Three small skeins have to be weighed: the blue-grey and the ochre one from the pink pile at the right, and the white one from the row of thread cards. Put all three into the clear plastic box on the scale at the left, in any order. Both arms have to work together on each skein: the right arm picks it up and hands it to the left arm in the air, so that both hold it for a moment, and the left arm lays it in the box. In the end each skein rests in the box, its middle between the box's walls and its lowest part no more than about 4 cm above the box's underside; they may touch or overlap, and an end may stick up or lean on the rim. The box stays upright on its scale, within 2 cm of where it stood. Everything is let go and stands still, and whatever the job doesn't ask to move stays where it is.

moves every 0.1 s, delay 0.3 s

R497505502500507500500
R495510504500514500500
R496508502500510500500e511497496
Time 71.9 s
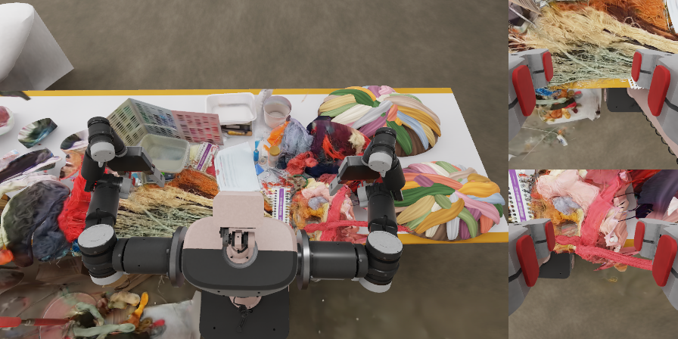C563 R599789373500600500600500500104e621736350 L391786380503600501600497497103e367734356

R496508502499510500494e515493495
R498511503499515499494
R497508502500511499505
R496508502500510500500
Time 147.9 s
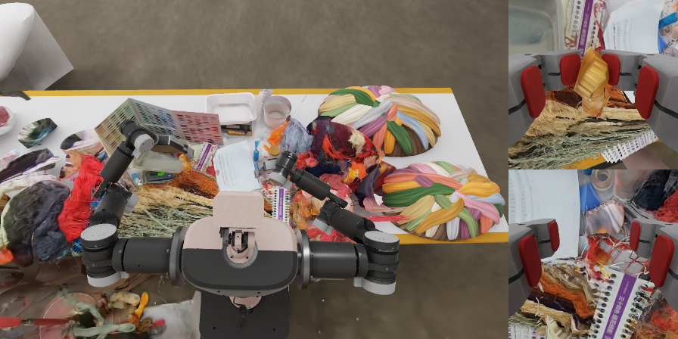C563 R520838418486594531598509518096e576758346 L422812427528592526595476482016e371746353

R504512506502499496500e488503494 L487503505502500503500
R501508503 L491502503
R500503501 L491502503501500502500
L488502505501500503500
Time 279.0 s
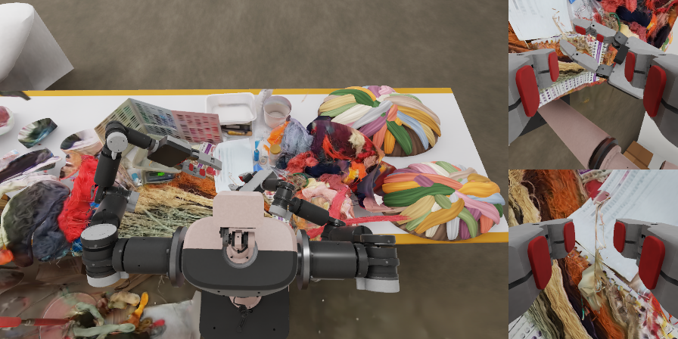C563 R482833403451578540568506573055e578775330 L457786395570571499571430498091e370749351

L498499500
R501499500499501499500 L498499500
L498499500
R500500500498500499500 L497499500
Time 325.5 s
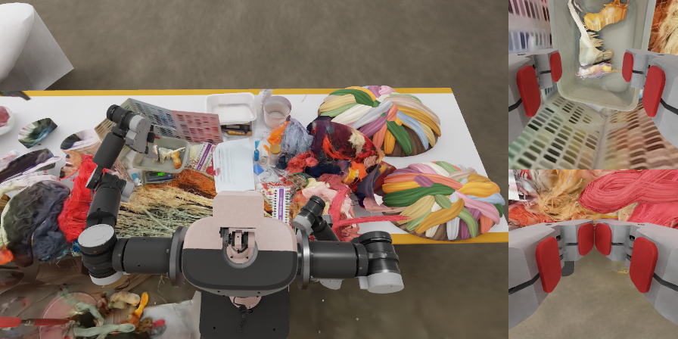C563 R568851334510599491599490499011e581787304 L384812440504596527483527405082e370733357

R500502500e491500492
R500502500e489500491
R499503498
R500503499
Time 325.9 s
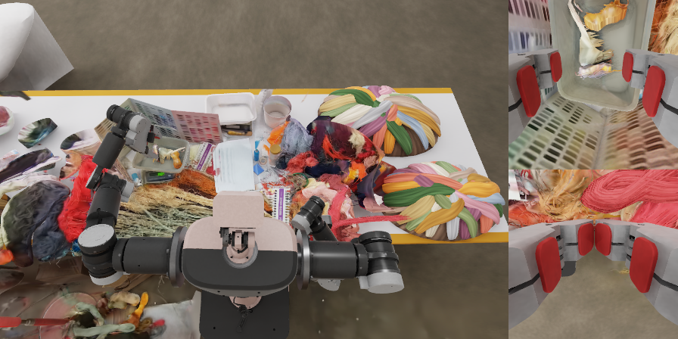C563 R569852335510599491599490500011e579787303 L384812440504596527483527405082e370733357

R500502500
R500502500
R500502500e493499494
R500502500e492499494
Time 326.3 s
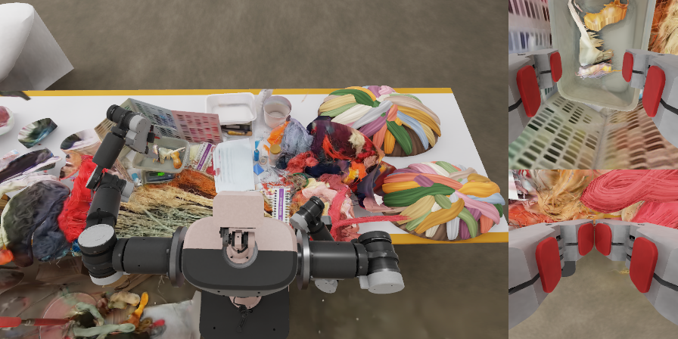C563 R568853334510599491600490499011e577787300 L384812440504596527483527405082e370733357

R499502500
R500502501
R500502502
R500502501
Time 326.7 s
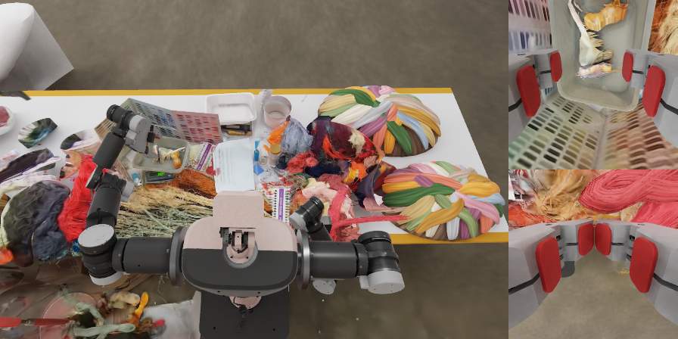C563 R568854334510599491599490499011e575787299 L384812440504596527483527405082e370733357

R500502501
R500502501
R500501502e495499497
R501500502e494499498
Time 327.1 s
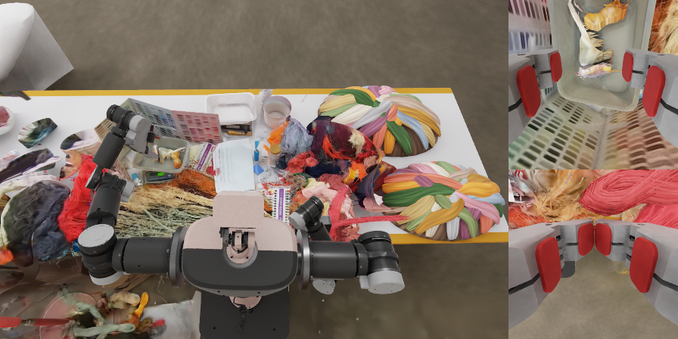C563 R568855335510599491600490499011e575787299 L384812440504596527483527405082e370733357

R499500502
R500500503
R500500502
R500500502
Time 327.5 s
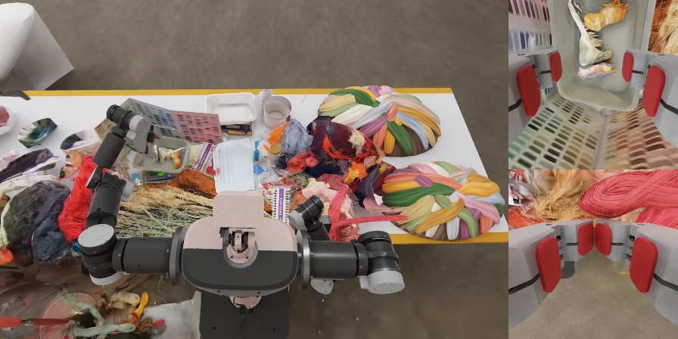C563 R569855336510599491599490499011e574787299 L384812440504596527483527405082e370733357

R500501503
R500500502
R500500501
R500500502
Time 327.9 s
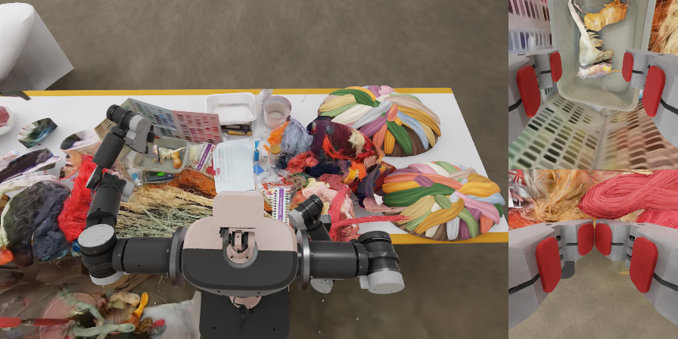C563 R569855336510599491599490499011e574787300 L384812440504596527483527405082e370733357

R500500503
R500500503
R500499503
R500499503
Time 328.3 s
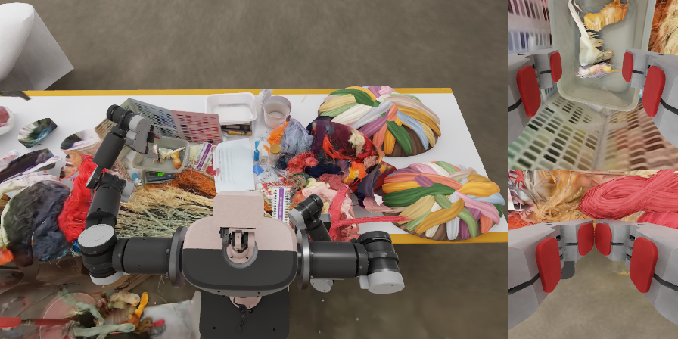C563 R569855337510599491599490499011e574787300 L384812440504596527483527405082e370733357

R500500503
hold
R500500501
R500500502
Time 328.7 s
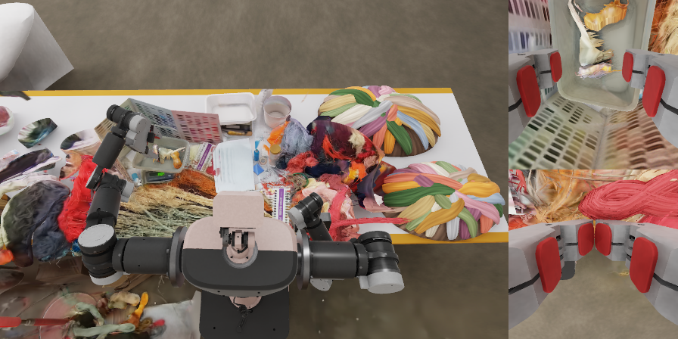C563 R569855338510599491599490499011e574786301 L384812440504596527483527405082e370733357

R500499503
R500499503
R500500503
R500500503
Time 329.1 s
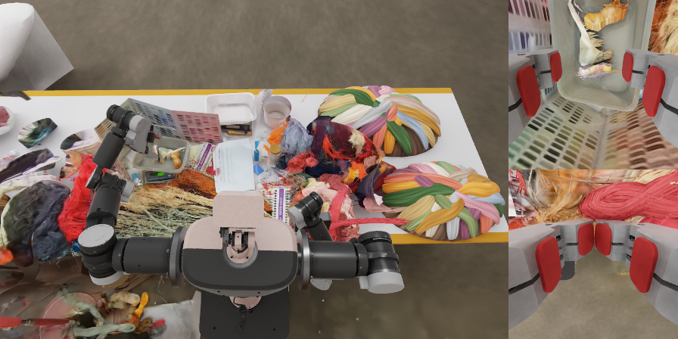C563 R569855339510599491599490499011e574786302 L384812440504596527483527405082e370733357

R500500502
R500500501
R500500502e506501504
R500499503e506501505
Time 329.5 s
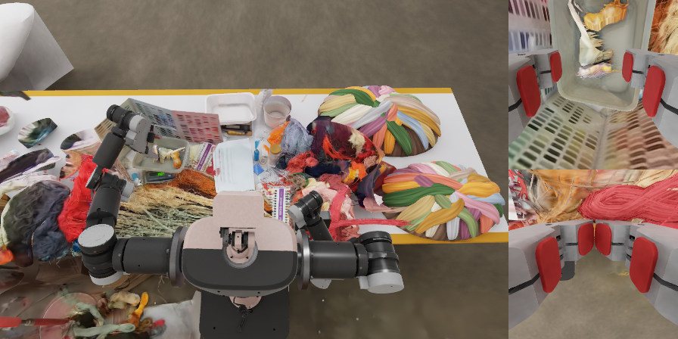C563 R569855340510599491599490499011e574786303 L384812440504596527483527405082e370733357

R501499503
R500500503
R500500503
R501500502
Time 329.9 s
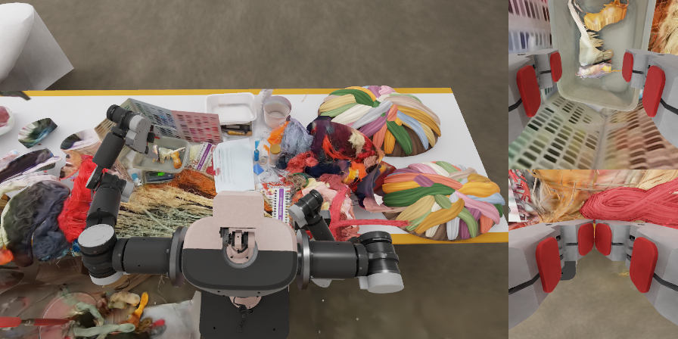C563 R568855341510599490600490499011e575786304 L384812440504596527483527405082e370733357

R500500502
R500500502
hold
hold
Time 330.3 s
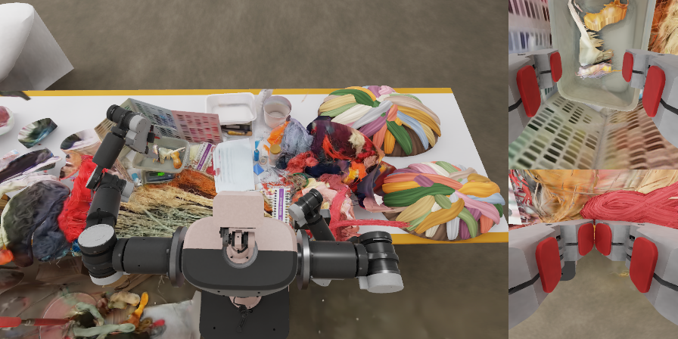C563 R568855342510599490600490499011e575786305 L384812440504596527483527405082e370733357

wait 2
R500500501
R500500502
R500500503
R500501503
R500500500
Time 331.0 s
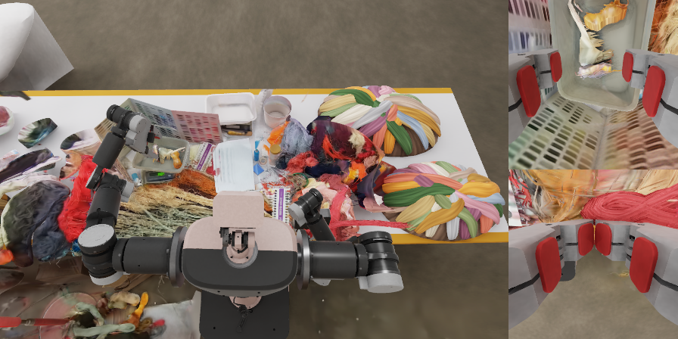C563 R568855342510599490599490499011e575786306 L384812440504596527483527405082e370733357

R500500500
R500500500
R500499499
R500498499
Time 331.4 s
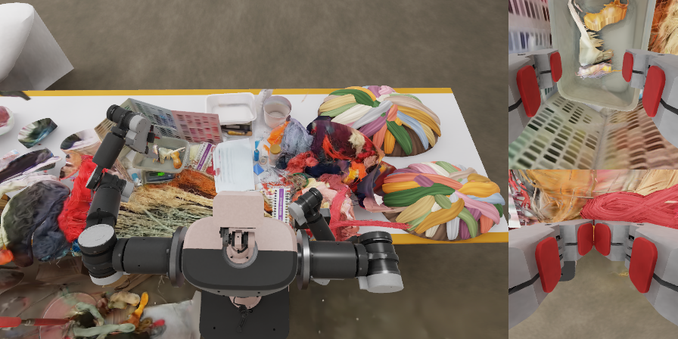C563 R569855342510599490599490499011e575786306 L384812440504596527483527405082e370733357

hold
hold
hold
R500494500 L505499500500496497495
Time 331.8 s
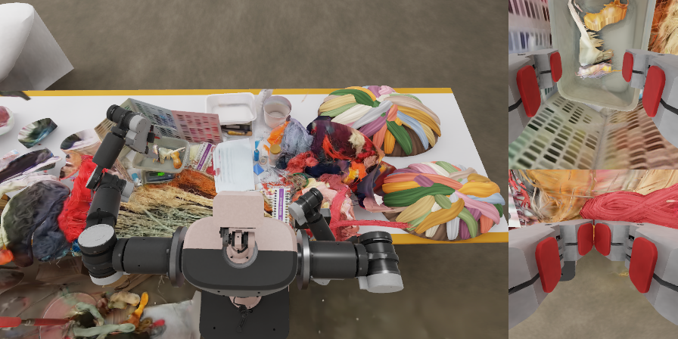C563 R569854342510599490599490499011e575785306 L384812440504596527483527405082e370733357

R500488499 L511499499500493494495
R499486499 L513499499500492493500
R499490499 L510500499500494495500
R499491503500500500509 L508500500500495496495
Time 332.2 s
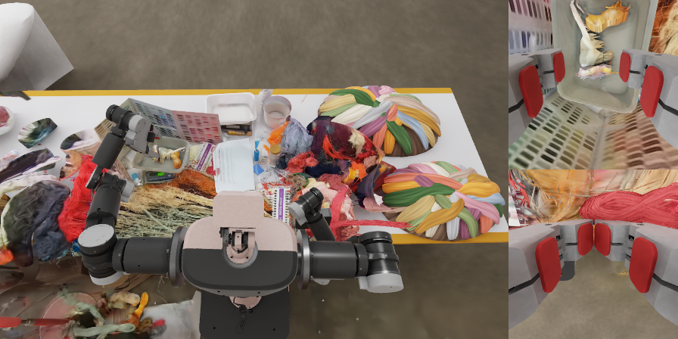C563 R569852342510599490599489499011e575785307 L386812440507596527489528405076e370734357

R500489507499500499509 L509500500500494496495
R500488509 L510499499500494496500
R500488509 L510499499500494496500
R501489508e502495515 L508500500500494496500
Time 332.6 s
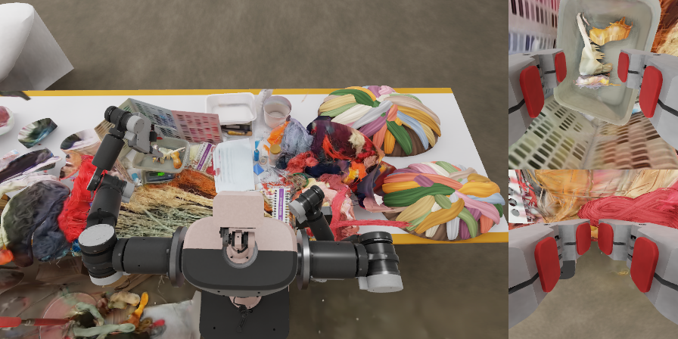C563 R569847344511599490599489499020e573784310 L390811440511595528500528404071e370736357

R502490508499500500516e504494516 L507500500500496496500
R505490510499500499517 L506500499500496497500
R504490511499500499505 L506500500500496497500
R504490510 L507500499500496497500
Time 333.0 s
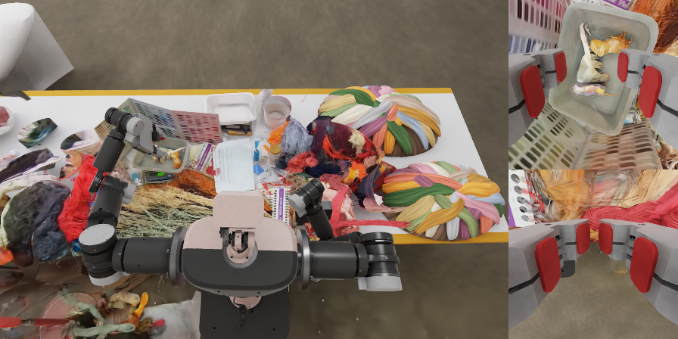C563 R569843347510599489599489499030e572781316 L394811440515595529510528404072e370738356

R504490510 L506499499500496497500
R504490510500500499500 L506500500500496497500
R504490510 L507500500500496497500
R502493508e507494513 L505500499500497498500
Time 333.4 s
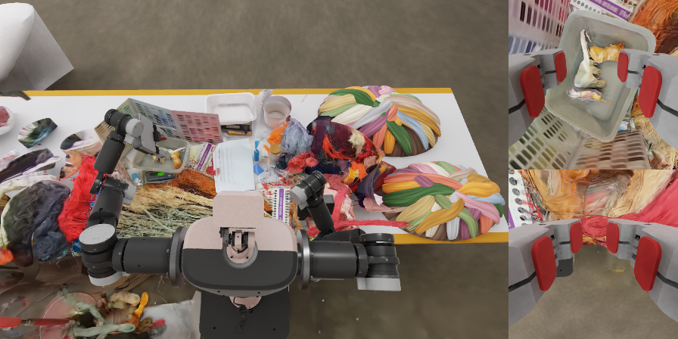C563 R571839351512599488599488499036e572778322 L396811439517594530517527405072e370740355

R503493507499500500519e509494513 L504500500500497498491
R508492508499500499518 L505499500500497497491
R507491510500500499506 L506499499500496497508
R506490509 L506500500500496497500
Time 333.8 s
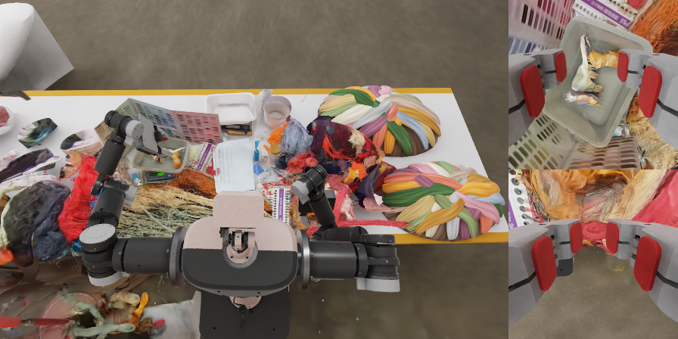C563 R572836354512598487599488499041e573776326 L399811439519593531522526406063e370741355

R506490509499500499500 L507500500500497497500
R506491510 L506500499500496497500
R506491510e510492513 L506500499501496497500
R505492507e510494511 L505500500500497498500
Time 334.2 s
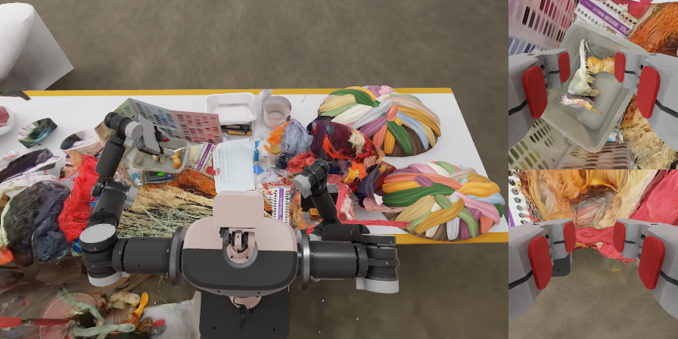C563 R575832357513598487599486500054e575773331 L401811439521593531528525407063e370743354

R507492507500500499518 L505500500500497498500
R506491508499500499518 L505499500500496497500
R507491509499500500506 L506500499500496497500
R507490510 L506500500500496497495
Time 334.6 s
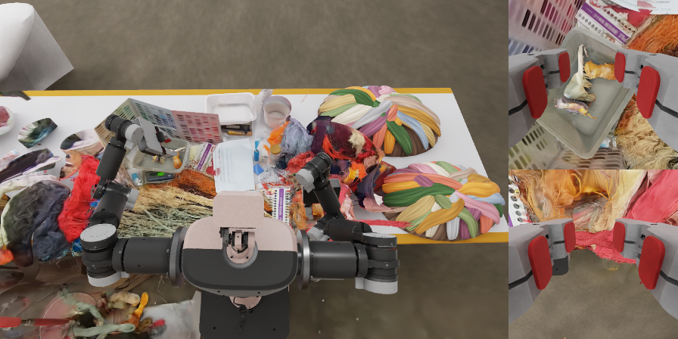C563 R577828361514598486599486500059e577769336 L403811439523592533534524409064e371746353

R506490510 L506500499500496497495
R506491509500500499500 L506500499500496497505
R507491509 L506500500500496497500
R505492507e510491510 L505500500500497497500
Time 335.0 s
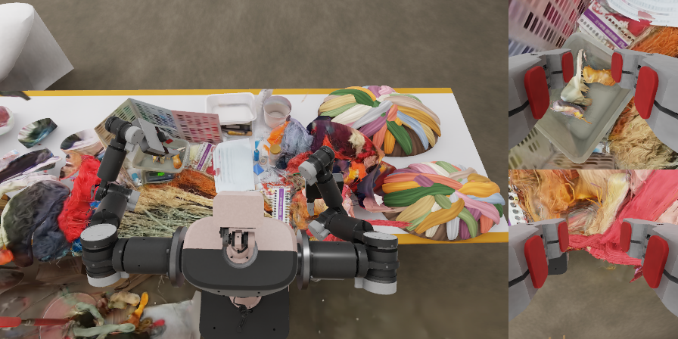C563 R580824364514598485599486500072e579766340 L406810439525590534541522411057e371748353

R505492507499500499519e511490510 L506500500500497498495
R507491509499499499519 L506500499500497498495
R507490510499500499506 L507499499500497497505
R507490509 L507500499500496497500
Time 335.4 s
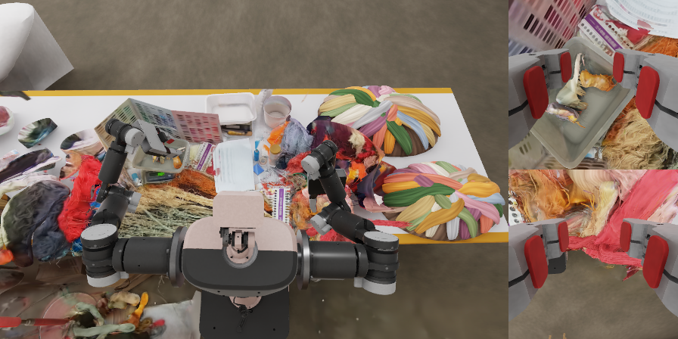C563 R583821368516597484599484500083e582761344 L408810439527589536547520414051e372750352

R506490509 L507500500500496497500
R506491509 L506500500500496497500
R507491509 L506499500501496497500
R506492507 L506500499500497497500
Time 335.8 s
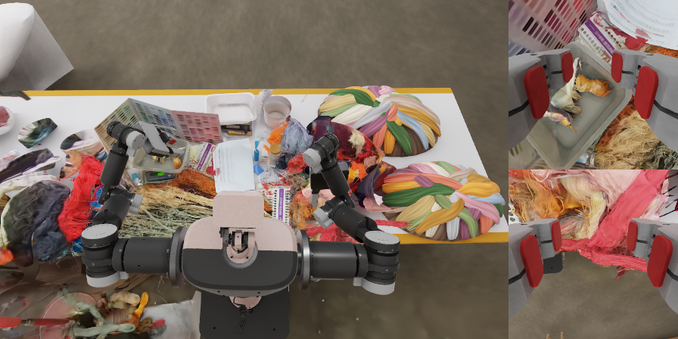C563 R585817371517597483599483501090e584757347 L411810438529588537552518416055e373752351

R503496504e508493505 L509501499500496496495
Re507496503 L513500501500493495495
L514501501500493495500
L515500500500493495500
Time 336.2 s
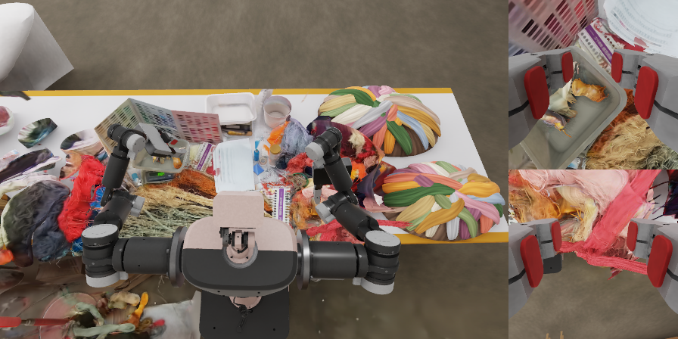C563 R587814374516597483599483501090e586753349 L414810438531587539557516420051e374755349

L509500500500496497500
L508501501500496497495
L511502502500493495495
L514502502500493494500
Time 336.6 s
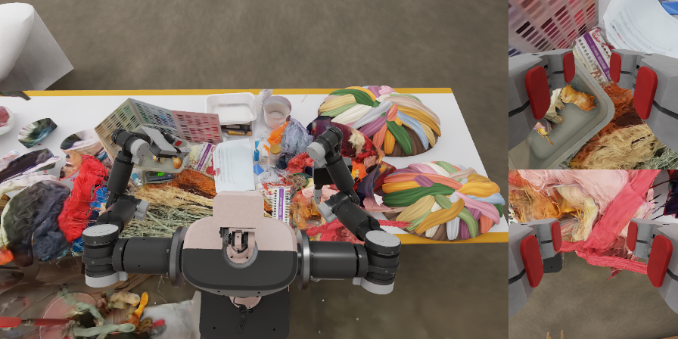C563 R588814374516597482599484501090e587753350 L419810438533585542566511426051e378760347

L514502502500493495500
Re506497502 L514503503500493495495
Re507497502 L514503504500493494495
L513504505500493494500
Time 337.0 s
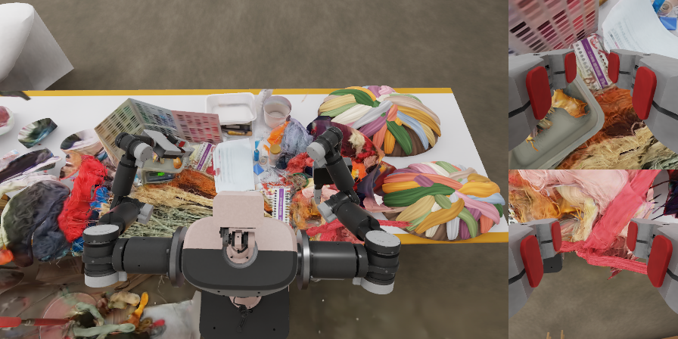C563 R588814374516597482599483500090e588753350 L424811439534582545575506434047e382763345

L513504505500493495500
L513504505500493495500
L513504505500494495500
L512505506500494495500
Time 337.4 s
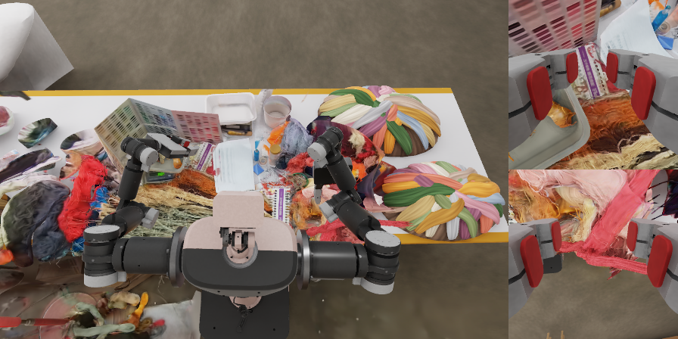C563 R588814374517597483599483500090e589752350 L429812441536580549581500441042e386766343

L512505506500494495500
Re508496503 L511505505500495496500
Re509496503 L510504505500495497493
L511505506500495497493
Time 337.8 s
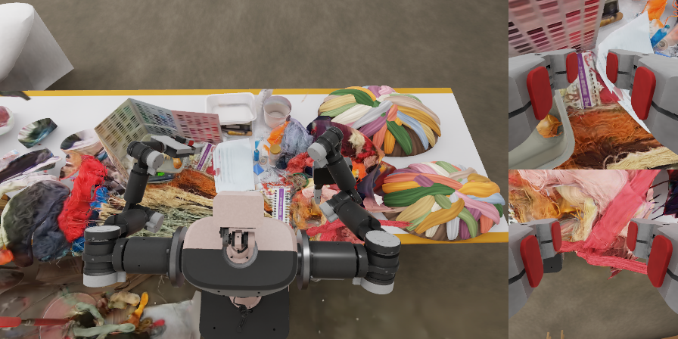C563 R588814374516597482599483500090e589752350 L434813443537577552586494449043e390769341

L512505507500495496500e505503497
L512505507500495496500e505503497
L511505506500496497500
L512505506500496496500
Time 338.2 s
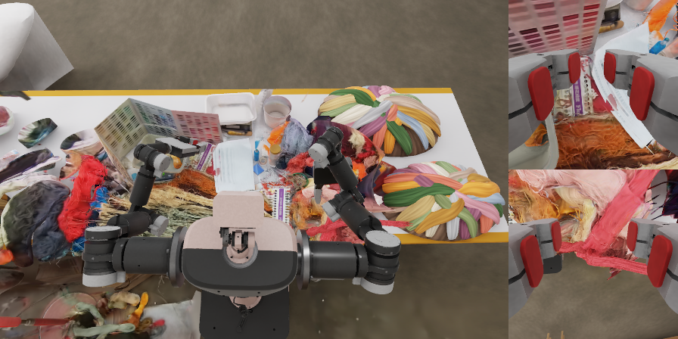C563 R588814374517597483599483500090e591752351 L438815446537575555589489456036e394771339

Re509495503 L507503504500497498500
Re510495503 L507504504500497498500
L510504506500496497500
L512505506500495496500
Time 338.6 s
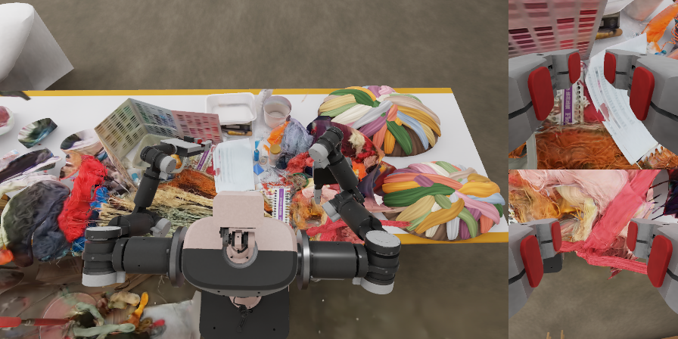C563 R587814374516597482599484500090e592752351 L443817449537573558591484462036e397773338

L512505507500495496500
L512505506500496496500
Re509494503 L512504507500496497500
Re510494503 L507504504500497498500
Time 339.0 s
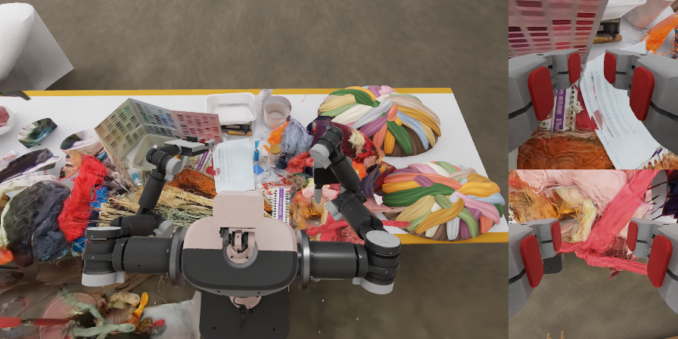C563 R588814374516597482599484501090e594751351 L447819452536571561593479468036e401773336

L508503504500497498492
L510504506500496497492
L512505506500496497500e501500501
L512506506499496497500e499499501
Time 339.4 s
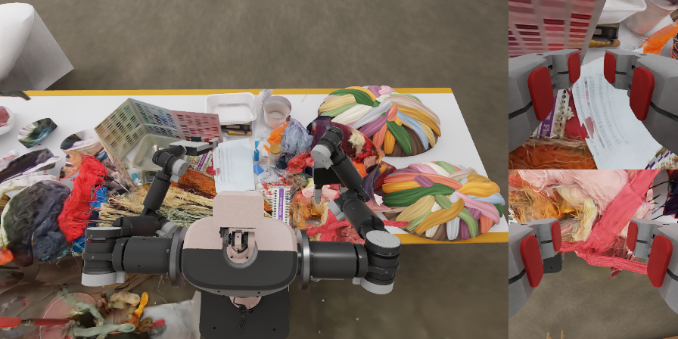C563 R588814374517597483599483500090e596750352 L451820454536569563593476473025e405774335

Re509493503 L511506507500497498500
Re510493503 L510505507500496497500
L511505507500496497500
L507503504
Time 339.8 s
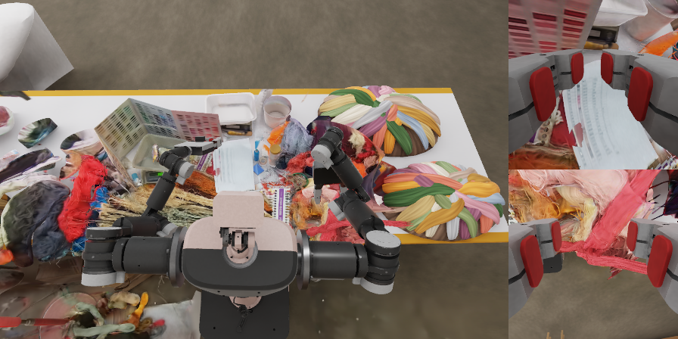C563 R587814374516597482599484500090e596750352 L455822456535568564594472479028e406774335

L507504504500497498500e496500502
L508506507500496497500e496499503
Re508493503 L508508508500497497500
Re509492503 L509507508500496497500
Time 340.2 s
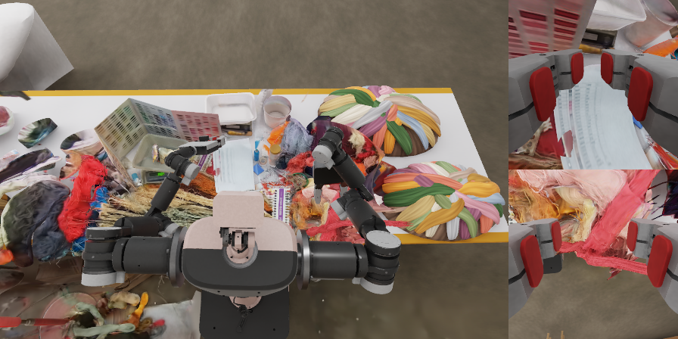C563 R588814374516597482599483501090e599748352 L460823459535566566593467484028e409773335

L509506508500496497500
L509505507500496497500e499497504
L506504505500497498500e495498505
L503505505
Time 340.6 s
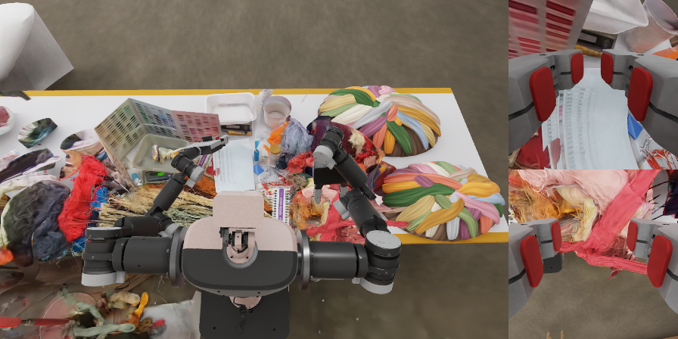C563 R588814374517597483599483500090e601747353 L464827462534565568592463489028e410772336

L502506506
Re507493502 L502505506
Re507492502 L502504505
L502504504e494496507
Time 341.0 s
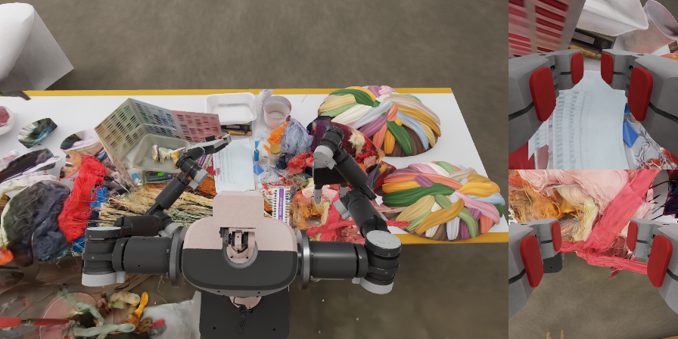C563 R588814374516597482599483500090e601747353 L466829464533564569592462492028e409771337

L501504504e492496507
L500504504
L501503504
L501503503
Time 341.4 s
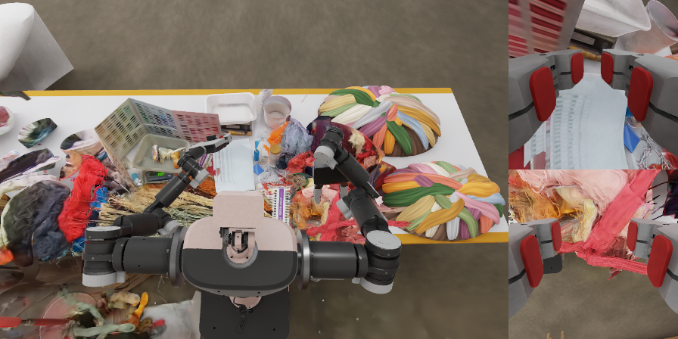C563 R588814374516597483599483500090e603746353 L467831467533564569592462492028e409769339

L501502502
Re504494502 L501502502
Re504494502 L501502503e495497505
L501502502e494497505
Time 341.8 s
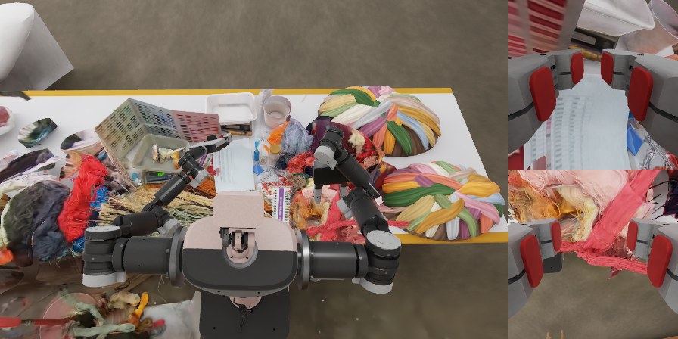C563 R588814374516597483599483500090e603745353 L467832468533564569592462492028e408768341

L500501502
L501501502
L501502502
L500502501
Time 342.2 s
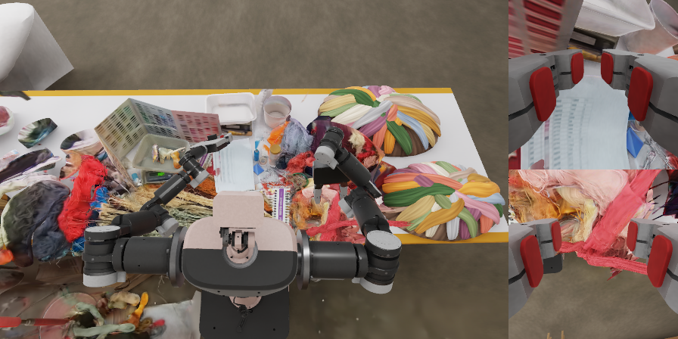C563 R588814374516597483599483500090e604744353 L467833469533564569592462492028e407767342

L500501501
L501501502
L501502502
L501501502
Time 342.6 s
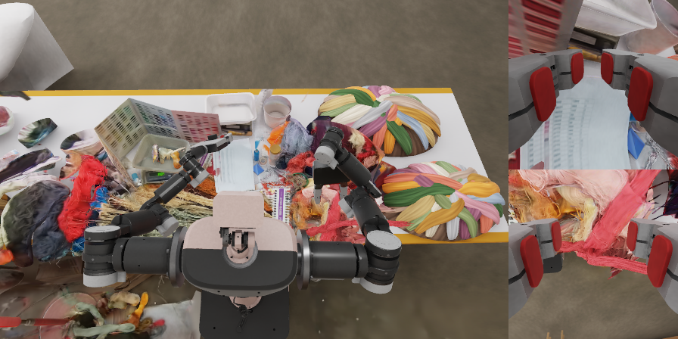C563 R588814374516597483599483500090e604744353 L467834469533564569592462492028e407767343

L500501502e495497505
Re503495502 L500501502e495497505
Re503495502
hold
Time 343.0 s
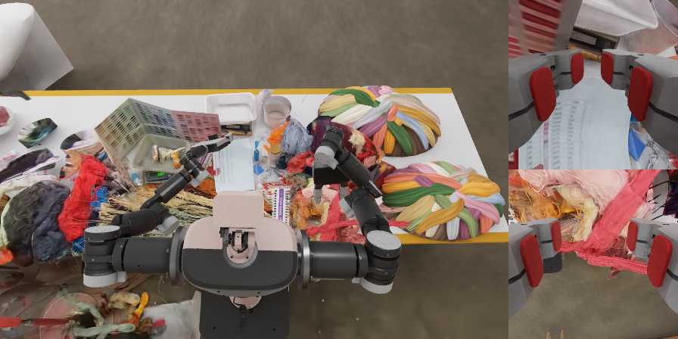C563 R588814374516597483599483500090e604744353 L468834470533564569592461492028e408766344

hold
hold
hold
L503496499501500495518
